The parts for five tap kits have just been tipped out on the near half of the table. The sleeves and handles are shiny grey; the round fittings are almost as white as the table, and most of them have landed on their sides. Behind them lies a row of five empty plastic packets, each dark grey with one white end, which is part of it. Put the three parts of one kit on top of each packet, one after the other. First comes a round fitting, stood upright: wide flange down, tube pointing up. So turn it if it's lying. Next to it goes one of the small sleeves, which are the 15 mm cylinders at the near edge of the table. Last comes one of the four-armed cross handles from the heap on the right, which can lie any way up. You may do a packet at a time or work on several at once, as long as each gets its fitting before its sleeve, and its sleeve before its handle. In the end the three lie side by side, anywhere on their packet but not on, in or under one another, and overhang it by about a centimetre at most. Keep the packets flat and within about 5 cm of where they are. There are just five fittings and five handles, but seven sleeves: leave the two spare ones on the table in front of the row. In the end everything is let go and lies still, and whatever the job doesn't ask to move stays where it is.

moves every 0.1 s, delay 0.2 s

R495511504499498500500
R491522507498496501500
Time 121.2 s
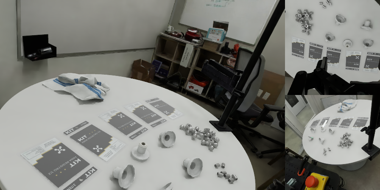C524 R563497337491596525450518415087e671402268

R482542515497493501460
R477558521496490501460
R474570527495489500460
R472576530495488500470
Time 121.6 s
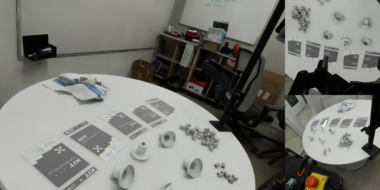C524 R559505338487596523454515413075e664399274

R470579531495487500480
R468578532495486500489
R465577533495486501500
R463577535496486501500
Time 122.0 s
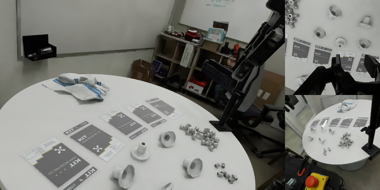C524 R551526344483597517464510407045e643395289

R463578535496487502500
R463579534496487502500
R462579533496487503500
R460579531496487504500
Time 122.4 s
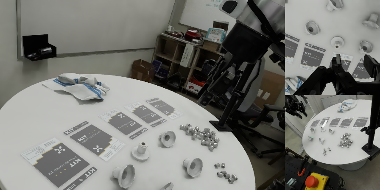C524 R543547352480597511476506403045e620401309

R459579529496488505500
R460579527496489505500
R465571521497492504500
R470561515499494503500
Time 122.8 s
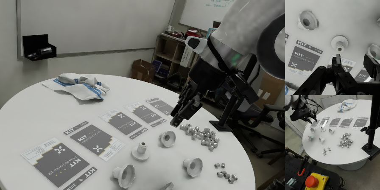C524 R534568359477597504487501401045e604415328

R478540509500496502500
R485521506501497502500
R491507505501497501500
R494499505502497501500
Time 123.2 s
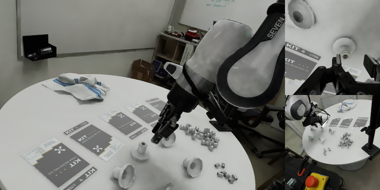C524 R528584362475597501489499401045e596428338

R497497504502497501500
R498498502
R500499502
R501499502
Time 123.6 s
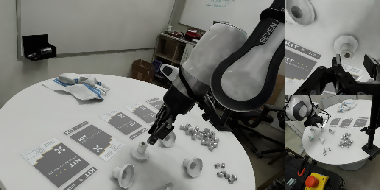C524 R526584363474597502491499400045e595430339

R501499502
R501500502
R501500501
hold
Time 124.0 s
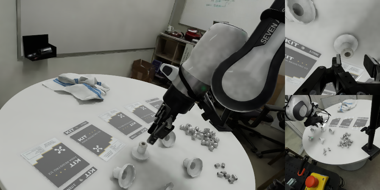C524 R526584363474596502492500400045e595430339

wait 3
R495507502
R491513504
R491514505
R491519503
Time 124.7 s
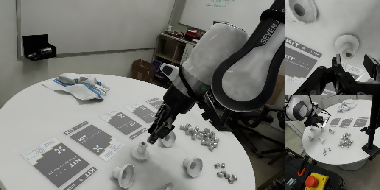C524 R526584363474596502492500400045e595431339

R492520502
R493520501
R494518501
R495516501
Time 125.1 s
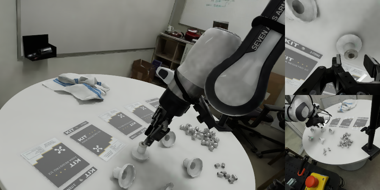C524 R524588364474597502493500400045e593434340

R496515500
R496513500
R497511499
R498509499
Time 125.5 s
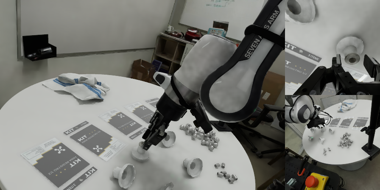C524 R524591364474597502493500400045e591437340

R498508500
R498507500
R498506500
R498505500
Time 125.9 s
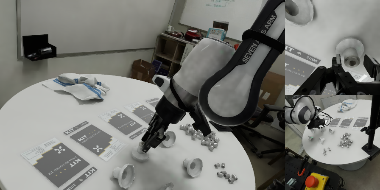C524 R524593364474597502493500400045e591439341

R498505500
R498505500
R498504500
R498503500
hold
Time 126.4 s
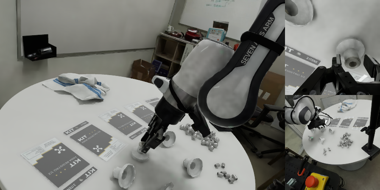C524 R523594364474597502493500400045e590439341

hold
hold
hold
hold
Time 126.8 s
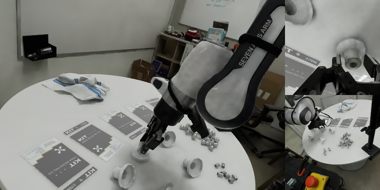C524 R523594364474596502493500400045e590440341

R501499499500501500460
R501499499500501500460
R501499499500501500460
R501499499499501500467
R501499499499501500473
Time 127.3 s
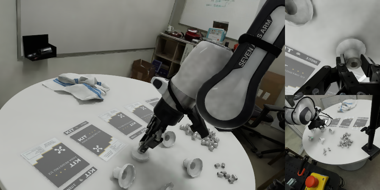C524 R523594364474596502493501400027e590440341

R501499499499501499473
R501499499500501499473
hold
hold
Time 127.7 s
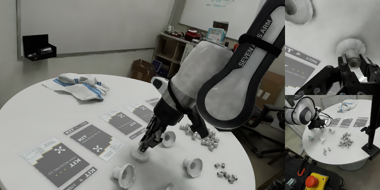C524 R523594364474596502492500400027e590440341

hold
hold
R501487499
R500474499
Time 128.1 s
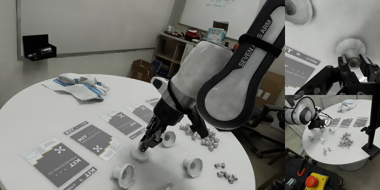C524 R523594364474596503492501400027e590440340

R483463505
R466456509
R446463514
R431474517
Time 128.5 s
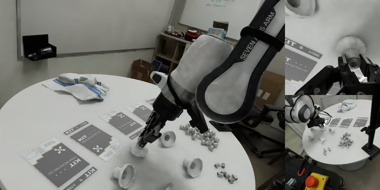C524 R519588365474596504491502400027e589437338

R422487519
R419498522
R419508525
R420514528
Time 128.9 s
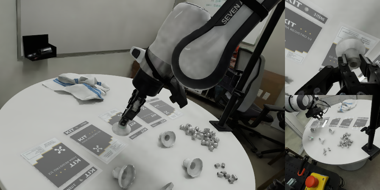C524 R499578369474597504492502400027e587437334

R437528525
R452540522499500501490
R472545517
R485545514
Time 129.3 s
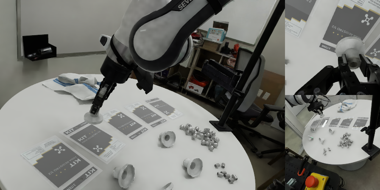C524 R479580373474597503492501400027e580448334

R492536512
R494527511
R495516510
R496510509
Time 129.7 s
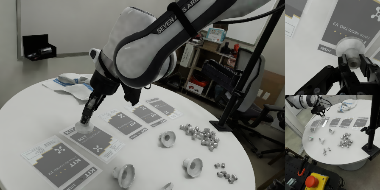C524 R477590374474597502491500400027e577458335

R498507509
R499506508
R501506508
R501507507
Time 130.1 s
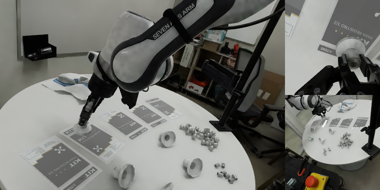C524 R475591374473596502491500400027e577461335

R502507507
R502505505
R501503504
R501500502
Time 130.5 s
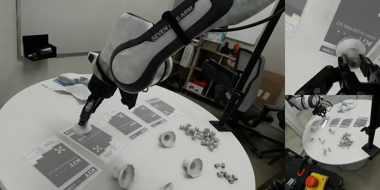C524 R475593376474596503491500400027e577462335

hold
R500498499
R500498498
R500499498
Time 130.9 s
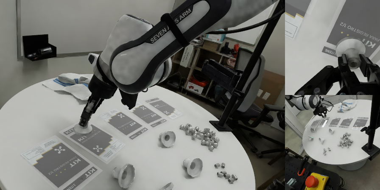C524 R476593377474596503492501400027e577463336

R500499498
R500499498
R500499498
R500499498
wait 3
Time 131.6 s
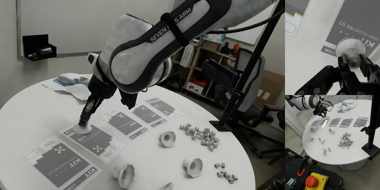C524 R475593376474596502492500400027e577463336

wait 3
R501499500500500500514
R501499500500500500511
R501499500500500500511
R501499500500500500506
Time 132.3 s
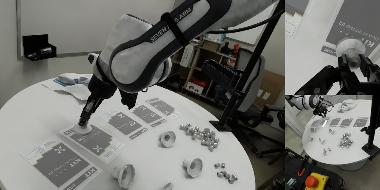C524 R475593376474596502492500400032e577463336

R501499499
R501500499
R501500499
R502500500
R502500500
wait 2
R501484500
R501469500500499500500
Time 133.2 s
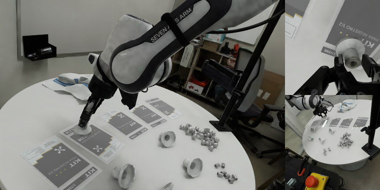C524 R476593376474596502492500400038e577462336

R516463503499486496500
R532462506498473493500
R547474510496462491500
R555486514494456491500
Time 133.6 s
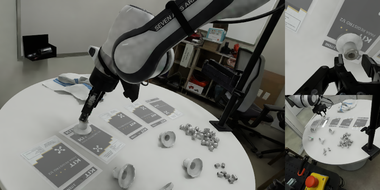C524 R477585376476597499503500400038e580457339

R557497513492454493500
R554504512491453495500
R550507510489452497507
R547508510488452499507
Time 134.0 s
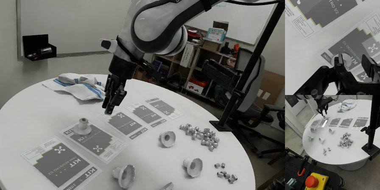C524 R495581382490598484548491413038e590452347

R543510512486453502505
R540512516484454504500
R539513518482455506500
R539515519481456508500
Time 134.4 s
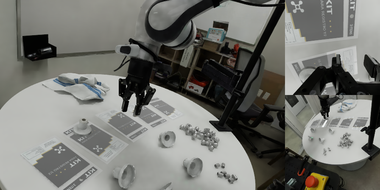C524 R513580384505595470584480449045e598453355

R538515519479458510500
R538516519477459512500
R537516519476460514500
R537518519475462515500
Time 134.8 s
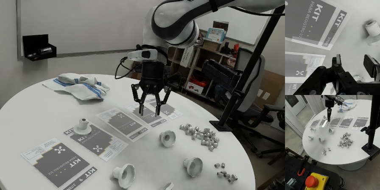C524 R529581388518588456598479498045e602461360

R530524513479470514500
R522530507482478512500
R509528503489488508500
R500522501494494505500
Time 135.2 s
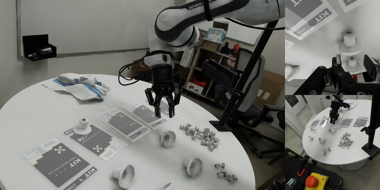C524 R542583392527579445593493536045e604470362

R494516502497498503500
R493510502
R493509503
R494510503
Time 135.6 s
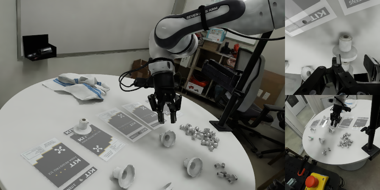C524 R544586392528577442591499542045e604476362

R494510503
R496507505
R497502508
R499498509
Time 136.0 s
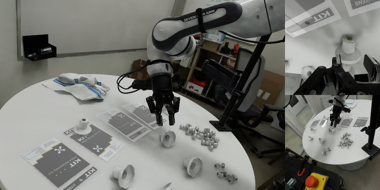C524 R543589390528576441591499543045e603479361

R500495507
R500496503
R500498500
R500499498
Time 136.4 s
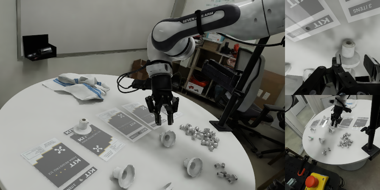C524 R542589393526577442591500541045e602481361

R501499498
R501499498
R502499499
R502499499
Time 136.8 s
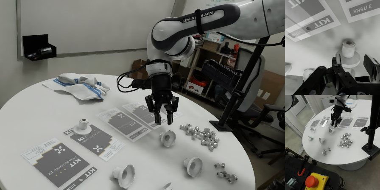C524 R542588393527577442591500541045e602481361

R502499499
R502499499
R502499499
R502499499
R503506495
R504512492500499500500
R503512492
R502515493
R501515495
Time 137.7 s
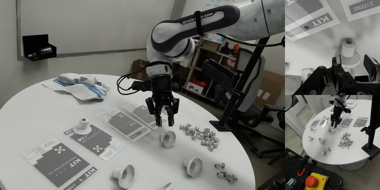C524 R544590390529576441590499543045e602481361

R500515497
R500514498e509505504
R498511500e508505504
R496511500502501502500
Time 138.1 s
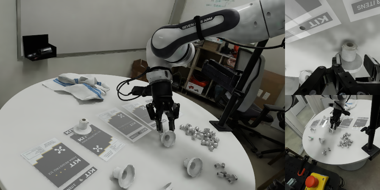C524 R545593388529575441590499543045e603481361

R494512498502502502500
R493513498502502502500
R492513498502502502500
R492513499502503502500
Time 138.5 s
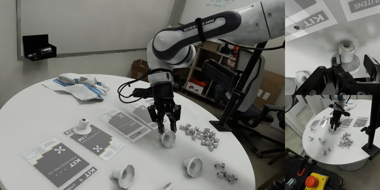C524 R547594387531575441589499545045e604481362

R492512500502503502500
R492512500503503502500
R492511501503503502500
R491509501503503502500e507509503
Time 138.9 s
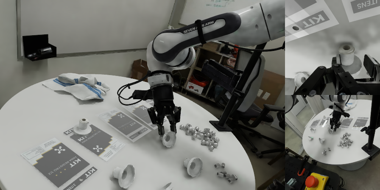C524 R547596387531575441589499545045e604481362

R491508501502503502500e507509503
R491507501502504502500
R492507501502504502500
R493507502502503501500
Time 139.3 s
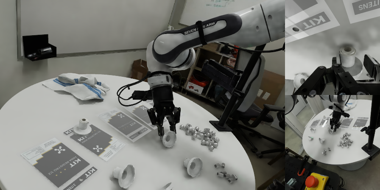C524 R547596387530576442589499545045e605482362

R495505501
R496503500
R497501501
R499500502
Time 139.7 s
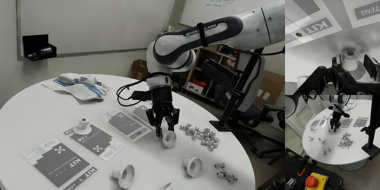C524 R545598386528577442590499543045e606483363

R500500502
R500500502
R500500502
hold
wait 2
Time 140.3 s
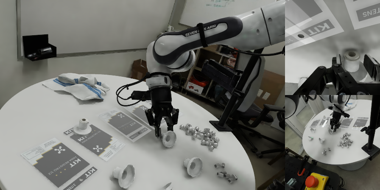C524 R545598387528577443590499543045e606483363

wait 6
R502499500
R502499500
R502499500
R502499500499500500460
R502499500499500500460
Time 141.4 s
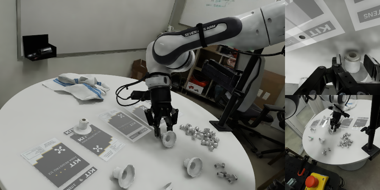C524 R544598387528577443590499543045e606483363

R502499500499500500460
R501500500499500500467
R501500500499500501473
R500500499500500501473
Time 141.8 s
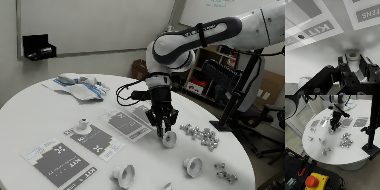C524 R545598387528577442590499543026e606483363

R500500499500500501473
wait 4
R500486500
R500471500
R500452510508502498490
R499436520516504495490
